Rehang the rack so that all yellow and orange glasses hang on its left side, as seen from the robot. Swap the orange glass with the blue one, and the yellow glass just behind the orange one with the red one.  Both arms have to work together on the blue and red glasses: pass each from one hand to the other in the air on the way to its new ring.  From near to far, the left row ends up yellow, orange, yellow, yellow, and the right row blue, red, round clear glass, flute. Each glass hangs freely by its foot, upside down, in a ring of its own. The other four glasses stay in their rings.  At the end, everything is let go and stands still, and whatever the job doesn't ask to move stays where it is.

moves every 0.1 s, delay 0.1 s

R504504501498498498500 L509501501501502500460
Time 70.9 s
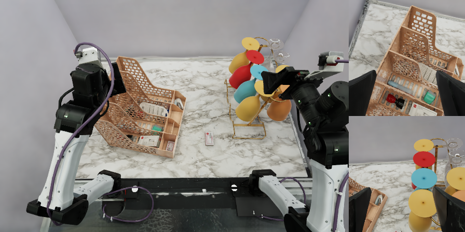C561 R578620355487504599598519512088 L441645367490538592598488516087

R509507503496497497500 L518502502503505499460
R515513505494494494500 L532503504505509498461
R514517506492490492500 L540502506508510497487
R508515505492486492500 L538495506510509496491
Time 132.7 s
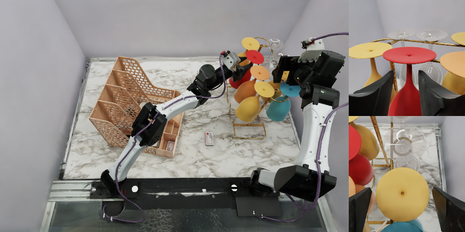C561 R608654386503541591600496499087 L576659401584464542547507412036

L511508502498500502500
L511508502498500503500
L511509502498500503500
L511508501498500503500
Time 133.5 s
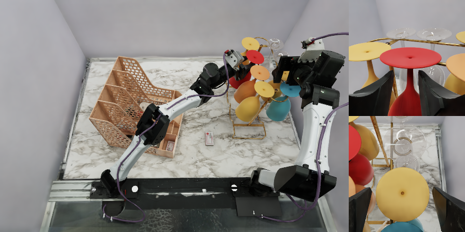C561 R608654386503541591600496499087 L580660404584465541546507412036

L504505497
L504505497
L504505498
L502505499
L501504501
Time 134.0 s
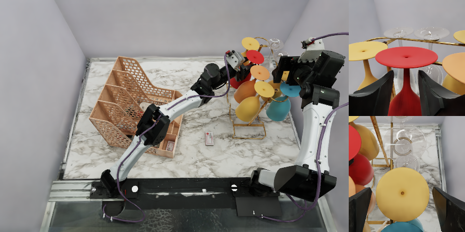C561 R608654386503541591600496499087 L581661403585466541546507411036

L499502502
L499501502
hold
hold
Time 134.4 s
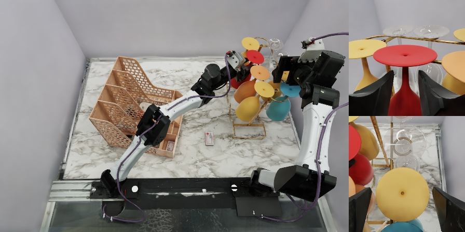C561 R608654386503541591600496499087 L581662403585467542546506411036

hold
R500500500499500500460 L499500501500500500464
R500500500500500500460 L499500501500500500464
R500500500500500500460 L499500501500500500478
R500500500500500500460 L500500500500500500492
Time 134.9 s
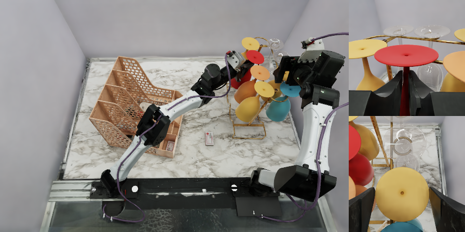C561 R608655386503541591600497498076 L581662403585467542546506412010

R500500500500500500460 L499500500500500500491
L499500500500500500491
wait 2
R501495499 L499498498
R502491499 L498497496
R502488498 L498496495
R503487498 L498496495
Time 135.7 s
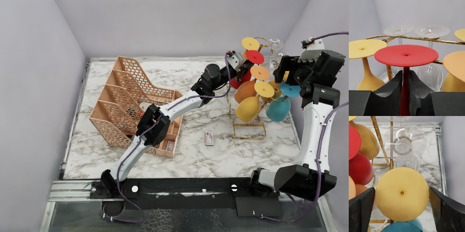C561 R608654386503542591600497498076 L581662403584467542546506412010

R504485498 L496495495
R504484498 L495494496
R504483499 L494493496
R503482499 L493492496
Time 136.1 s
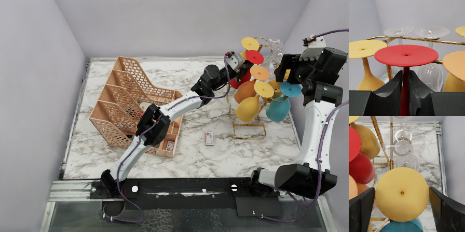C561 R608652385503543590600497499076 L580661403584465542547507412010

R503485499 L494492496
R503488499 L495492496
R503491499 L496493496
R503492499 L496493496
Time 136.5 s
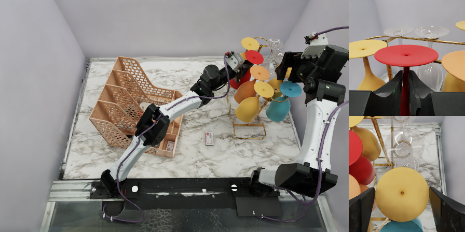C561 R608650385502543590600497499076 L580661402584466542547506412010

R503491500503500498490 L496493496
R503491500503500498490 L497493496
R503492500 L498493497
R502494500 L499493498
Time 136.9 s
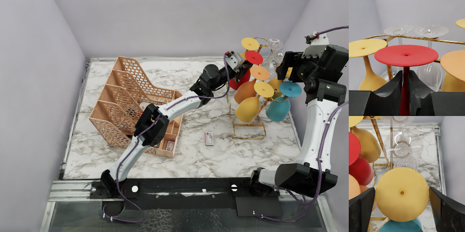C561 R608650385503542590600497498076 L579661402585468542547506412010

R501496501 L499494499
R499498501 L499493499
R499498501 L499493499
R499498501 L499493499
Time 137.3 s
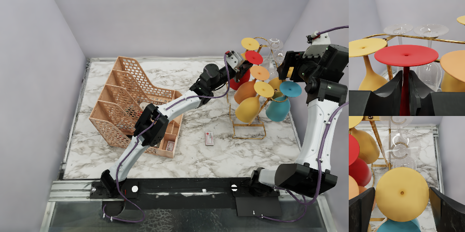C561 R609649385504542591600496498076 L579661402585469543547506412010

R499498501 L499494499
L499494499
L499494499
L499494499
L499494498
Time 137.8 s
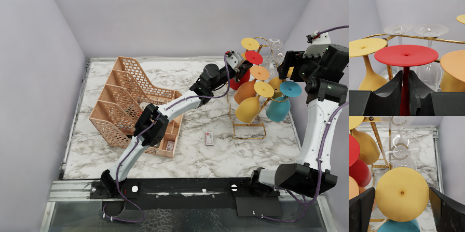C561 R609648385503541591600496498076 L579661402585469543547506412010

L499494498
L499495499
L499496499
L500497500
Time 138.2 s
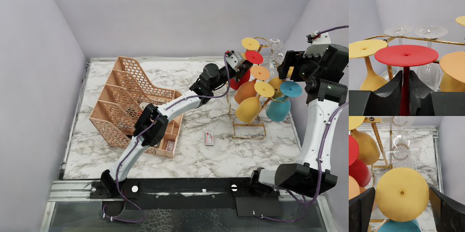C561 R609648385503541591600496498076 L579660401585468543547506412010

L500498499
L500497499
L500498500
L500498500
L500498500
R504502499 L496496501
R509504499 L492495502
R511508499 L490493502
R513511500 L488491502
R511514500 L487490504
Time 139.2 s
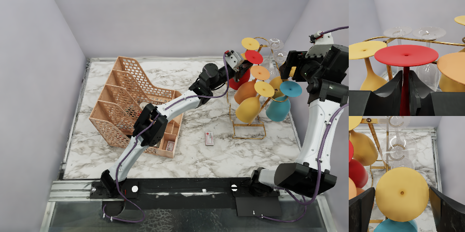C561 R611648385504540592600496498076 L578659401585468542546506411010

R511514501 L487491504
R514507500 L484493504
R516502500 L480492503
R524498500 L472489503
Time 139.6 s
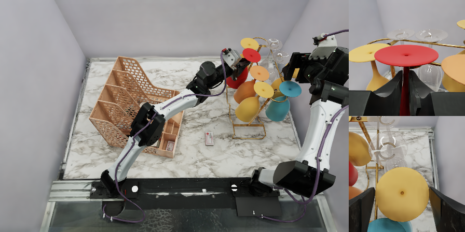C561 R615649384504539592600496497076 L575657401585468542546507412010

R529493502 L467486502
R537494500497502501490 L460488503
R540500498496505502490 L456490504
R526507497496504503490 L468495503
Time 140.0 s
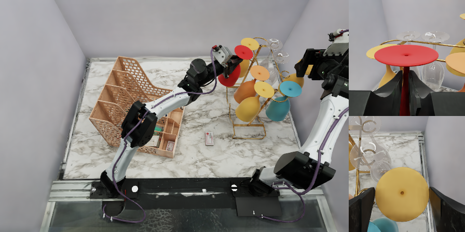C561 R626645385508537593600494494076 L565653401585468542547507412010

R520510489496503503490 L470496494499504498491
R515510481496502503490 L472498484498507498491
R514509478496502503490 L476503481497508499491
R510509467497502503490 L475496476497509497491
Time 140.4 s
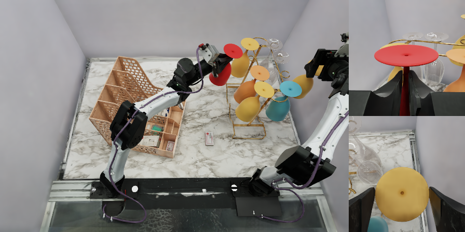C561 R634645382513538592599495489076 L554650399586467540544507411010

R502509460497500503490 L475491472498511495491
R496509451498498503490 L474494466497513495491
R493510462498497504490 L482497476498510496491
R492513464497496504490 L482498476497510497491
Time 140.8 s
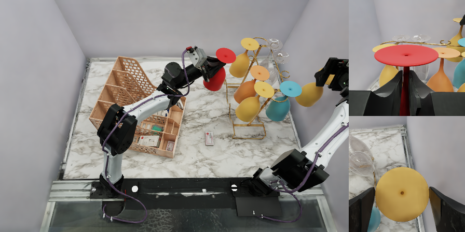C561 R639644371517536591598494484076 L546646389588463531535505407010

R492518464497495506490 L481500475497510497491
R494521457496496507490 L477504470495512498491
R494520464496497507490 L482503479496509498491
R487516466497495506490 L482500477496510497491
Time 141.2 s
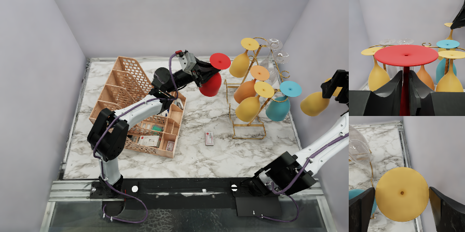C561 R641644359519536591598493483076 L539643380589460522526504403010

R482516465497493507490 L481501475496511497491
R481518459498493508490 L478506471494513498491
R483517467498495508490 L483506480494510499491
R469513474499492509490 L483502479494510498491
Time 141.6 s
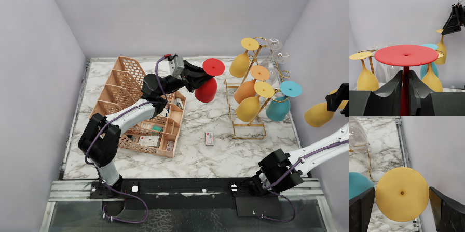C561 R641645347519537591598493482076 L532640370589456512515504401010

R457510478499490509490 L482503476494511498491
R456508479500491510490 L484508479493510500491
R450505483500491509490 L487508486493508500491
R442503491500490510490 L491508492493506500491
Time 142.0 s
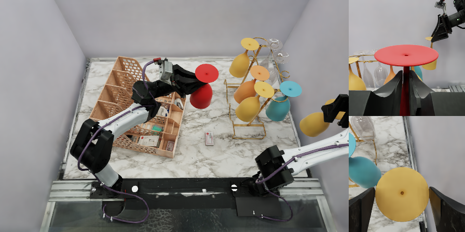C561 R634647340515538591599494486076 L526636361588453503505504400010

R436502495500490511490 L494511496492505501491
R448501496500492510490 L498515503492503502491
R447502498500492511490 L500515508492501503491
R448503499500492513490 L502516511492500503491
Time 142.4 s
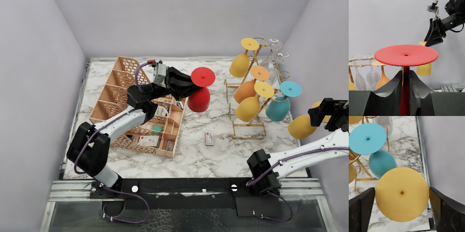C561 R621646337510539591600494492076 L523634356587451497500505400010

R443504500500491514490 L503517513492499503491
R452505499500493513490 L504518514492499503491
R451507499499494515490 L504518515491499503491
R452510499497495517490 L504517514492499503491
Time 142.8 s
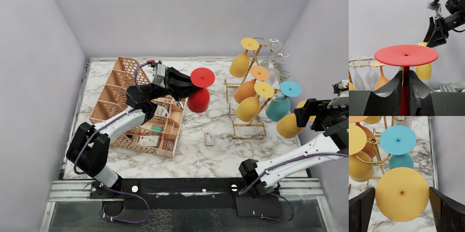C561 R607644337503537593600492500076 L522634355587451497499505400010

R449511499496495518490 L505515513493499503491
R465510498495498516490 L505514511494499503491
R469509498495501514490 L505511509495499502491
R471509500494502514490 L502506506497499501491
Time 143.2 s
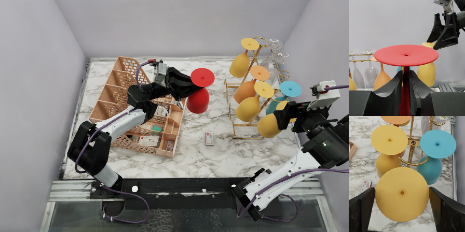C561 R591644336491536593599497510076 L523637357588453499499500400010

R463510500494501513490 L501501503
R477506501495505511490 L499498501
R488504507495513510490 L499497501
R496504516494522509490 L499497500
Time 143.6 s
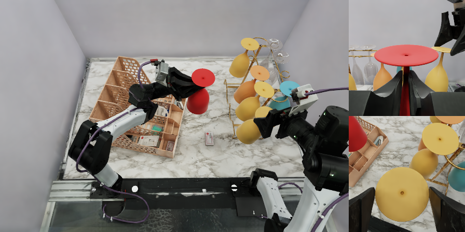C561 R574645332470537588595504530076 L524639358589454500499498400010

R482507516494517507490 L499498500
R489506517495519505490 L499498500
R489506528496523504490
R485503535497524503490
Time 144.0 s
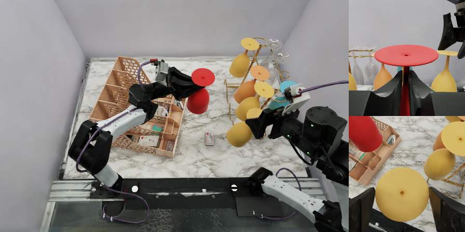C561 R565645332463539584593512535076 L524639359589454501500498400010

R484501537498522502490 L500498499
R484499542499518502490 L500498499
R484496544500513503490 L500498499
R487493547501511503490 L500498499
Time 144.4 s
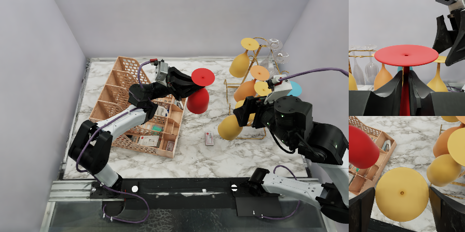C561 R559647342476543587597513521076 L523639359589454501500498400010

R490492549501509503490 L500498499
R489492549501506502490 L500498499
R491493550501506501490
R494494536501504501490 L500498499
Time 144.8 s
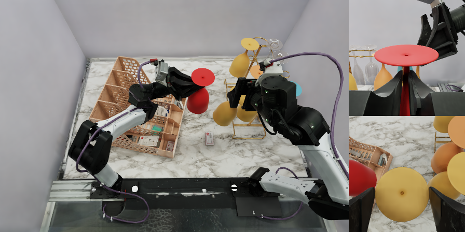C561 R556646357485543589598516509076 L523639359589454501500498400010

R494496536500503500490
R497493537501504500490
R498491546501506500490
R497497538500505500490
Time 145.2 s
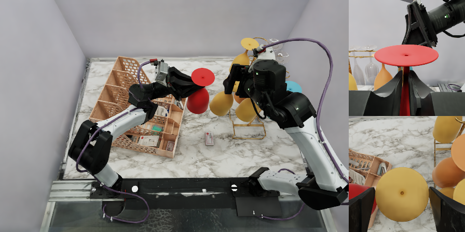C561 R555645368489543589599516505076 L523638359589454501500498400010

R497500538499505499490
R499499538499505499490
R500494544500506499490
R501497537500505499490
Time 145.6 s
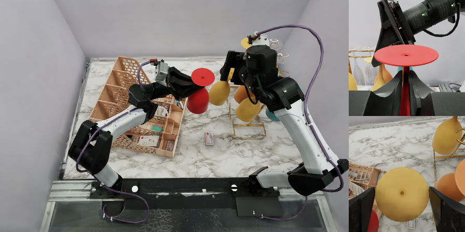C561 R553645380493544589599517500076 L523638359589454501500498400010

R503501532499503499490
R506500527
R508496527500502499490
R507497525
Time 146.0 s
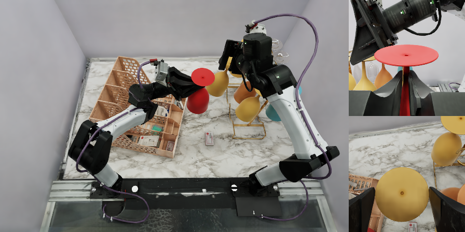C561 R554644390495545589598517497076 L523638359589454501500498400010

R504501520
R504503515
R504502513
R505501512
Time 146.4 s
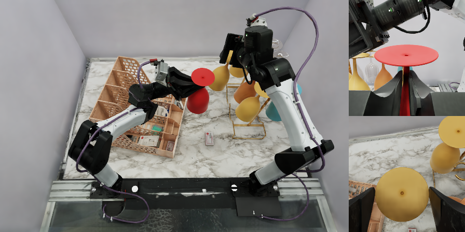C561 R555643396495544589598517497076 L523638359589454501500498400010

R505501513
R505502513
R505503513
R505503511
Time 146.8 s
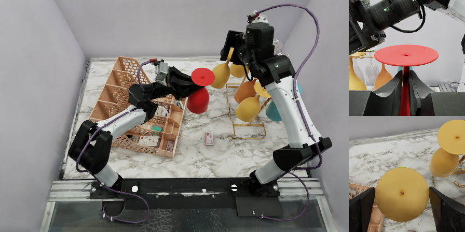C561 R556642398495544590598517497076 L523638359589454501500498400010

R504503507
R504504505
R503504504
R503504504
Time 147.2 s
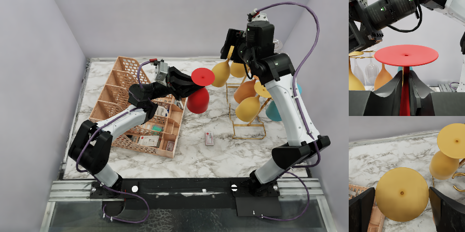C561 R556642400495544590598517497076 L523638359589454501500498400010

R504504504
R503504503
R503504501
R502503500
R502502499
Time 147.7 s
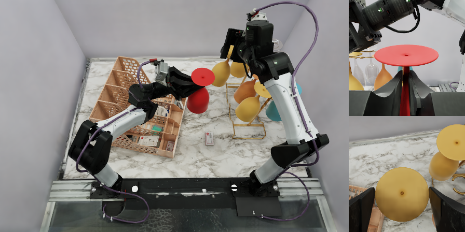C561 R556643401496544590599517497076 L523638359589454501500498400010

R502501499
R502501499
R502501499
R502501500
hold
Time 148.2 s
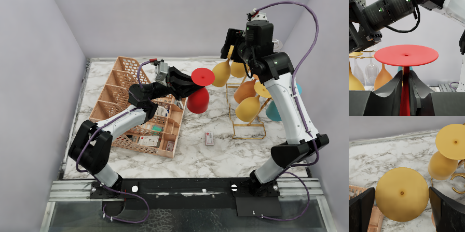C561 R556643401496545589599516496076 L523638359589454501500498400010

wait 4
R506500502500501500490
R512500505499501501490
R521501508498501501490
R523501510497500502490
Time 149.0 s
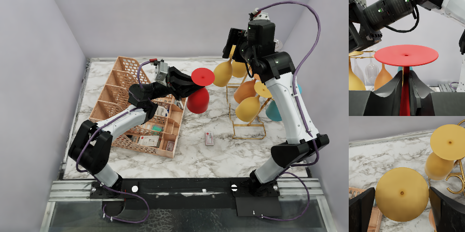C561 R560643402499545589599516493076 L523638359589454501500498400010

R517502507497498502490
R511503504498496502490
R507503500498495502490
R505503499498495502490
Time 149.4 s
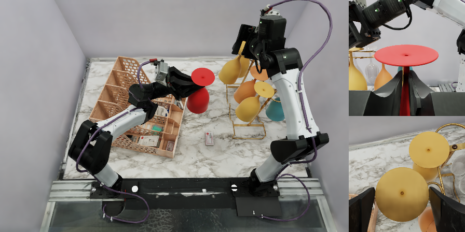C561 R569643405502547588598516489076 L523638359589454501500498400010

R505503499499496502490
R502502499499496502490
R501502498499496502490
R501503498499496501490
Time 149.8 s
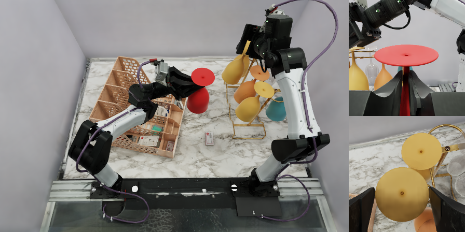C561 R572644405501548588598517489076 L523638359589454501500498400010

R502503497500496501490
R501503497500497501490
R499503497500497501490
R496501496500497501490
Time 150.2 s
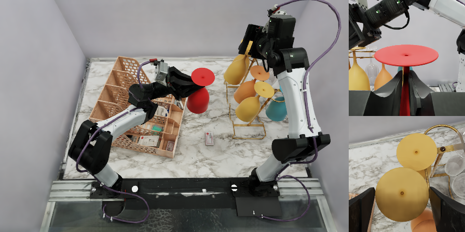C561 R574645406501548588598516489076 L523638359589454501500498400010

R495499496501496502490
R495499496501497502490
R495499496501497502490
R496498497501497501490
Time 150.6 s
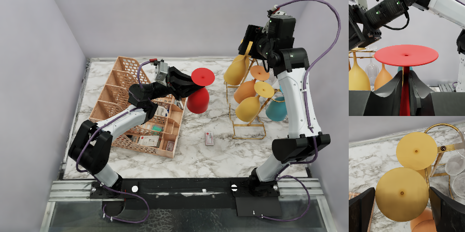C561 R574646405500549587598517490076 L523638359589454501500498400010

R497495497502498501490
R498493498
R499494499
R500497500
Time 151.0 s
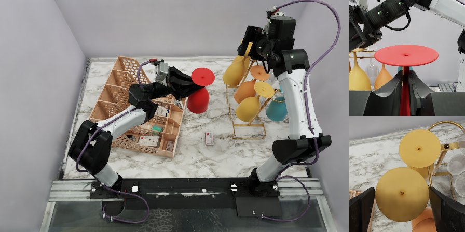C561 R573645404498549587598518493076 L523638359589454501500498400010

hold
R500502501
R500502501
R500502501
R500502501
R500502501
R500502501
R500502501
R500502501
R500502501
R500502501
R500502501
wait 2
R500502501
R505503500
R509504500
R511508500
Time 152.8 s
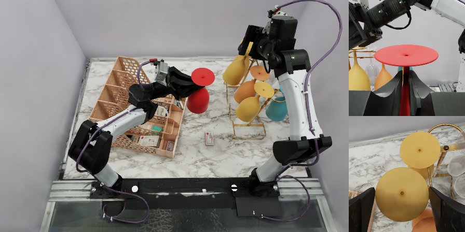C561 R574644404498548588598518493076 L523638359589454501500498400010

R510512499
R507512498
R506505497
R505493495505499501490
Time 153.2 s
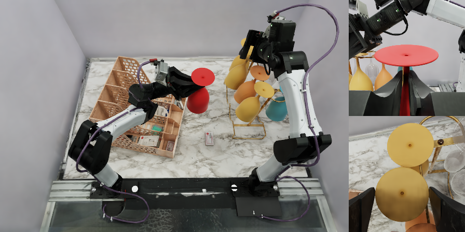C561 R577652405499552585598517491076 L523638359589454501500498400010

R506491496505500501490
R507493497505500501490
R507496496504499501490
R507497496504499500490
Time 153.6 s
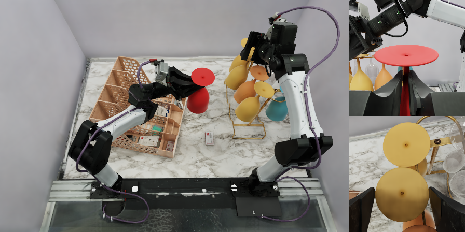C561 R578652406498551586598517491076 L523638359589454501500498400010

R507498496503499500490
R505498496
R503498496
R502497495
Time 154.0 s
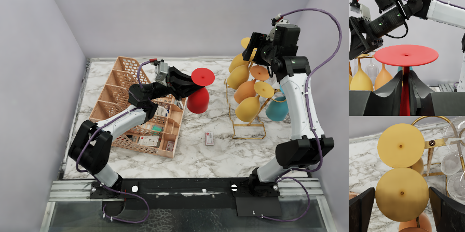C561 R580653406498549587598518492076 L523638359589454501500498400010

R501497494
R501497494
R500497494
R500497495
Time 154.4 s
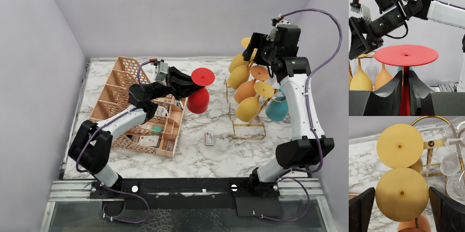C561 R581653406498549587598518492076 L523638359589454501500498400010

R500497496
R500497498
R500498499
hold
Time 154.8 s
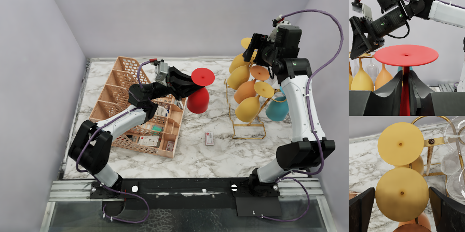C561 R581653405497548588598518493076 L523638359589454501500498400010

hold
hold
R501499500500501500514 L506505496
R501499500500501500512 L511510493500501500491
R502491498500501500512 L521519488500503500491
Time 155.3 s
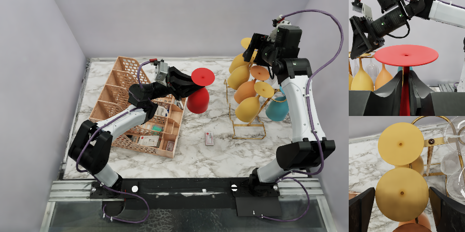C561 R581653405497548588598518493081 L524638359589454501500499400010

R504483496 L529527484499504500491
R504481495 L527529487
R504478493500499500500 L527530487499502500491
R502484491498498500500 L526528487500501499491
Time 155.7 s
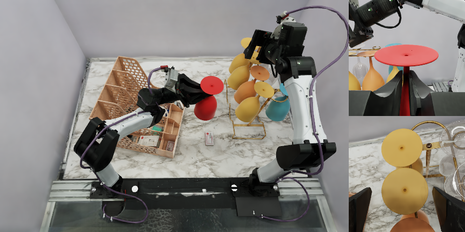C561 R582646403498545589598518493087 L532644353589454495494498400010

R501488489496497499500 L528527485500501499491
R496492484496493498500 L532527482500502499491
R492499479496490498500 L534525481500502499491
R490505477495488497500 L533521482501502499491
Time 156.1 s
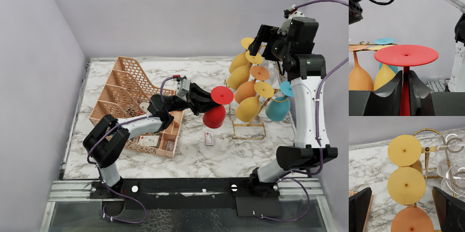C561 R582639399496544590598518496087 L541651348589455492489497401010

R486501467497484497500 L532513482501502498491
R484497459499481496500 L531502483502502497491
R483499459499481497500 L526494485503501496491
R481500458498479496500 L521493489503501497491
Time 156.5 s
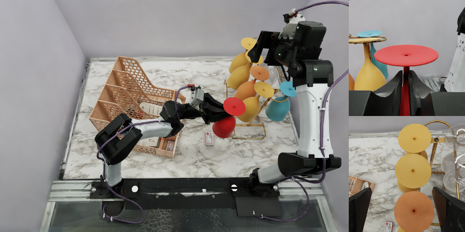C561 R579636390485543589598515509087 L552657342589456488484496401010

R480503459497478496500 L517497492
R481508464496479496500 L514501496
R481509462496479496500 L510504498
R480509459496478496500 L507504499
